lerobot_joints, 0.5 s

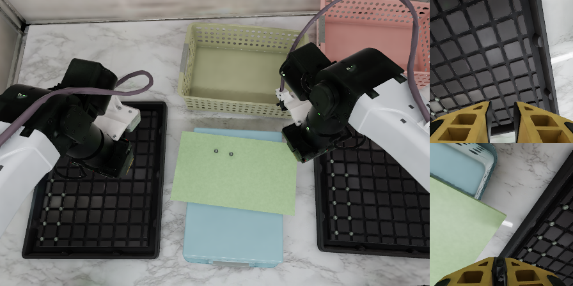R joints 28 111 98 -80 0 3, 314 -144 125, -6 -3 -100, 40 -92 0, 7. L joints -14 96 81 -73 -1 6, 297 228 137, 3 -1 -100, -36 -93 -1, 18. Camera 145 32 694, 32 0 -95, -3 -100 -1
{"right_j1.pos": 28.2, "right_j2.pos": 111.4, "right_j3.pos": 97.5, "right_j4.pos": -80.2, "right_j5.pos": 0.1, "right_j6.pos": 3.1, "right_grip.pos": 8, "left_j1.pos": -14.0, "left_j2.pos": 95.9, "left_j3.pos": 81.3, "left_j4.pos": -73.5, "left_j5.pos": -0.9, "left_j6.pos": 5.8, "left_grip.pos": 19}

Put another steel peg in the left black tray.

{"right_j1.pos": 18.8, "right_j2.pos": 103.8, "right_j3.pos": 89.5, "right_j4.pos": -76.5, "right_j5.pos": -0.4, "right_j6.pos": 2.7, "right_grip.pos": 3, "left_j1.pos": -24.9, "left_j2.pos": 104.9, "left_j3.pos": 94.2, "left_j4.pos": -78.9, "left_j5.pos": -0.8, "left_j6.pos": -0.3, "left_grip.pos": 19}
